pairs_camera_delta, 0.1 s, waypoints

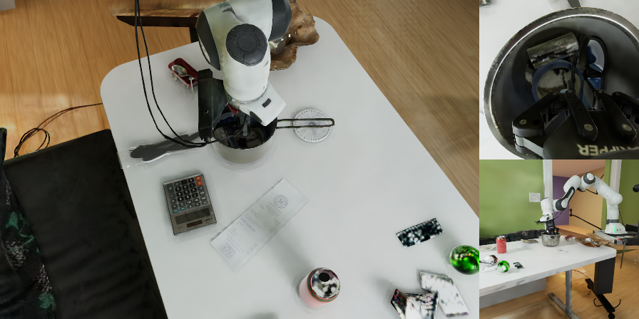R 10 -94 910, -1 28 96, -2 -96 28, 23. Camera 823, 1 -46 -89

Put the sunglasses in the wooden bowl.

position x=+3 y=+13 z=+10 rotation rx=-1.1 ry=-0.3 rz=-0.5 grip=-1
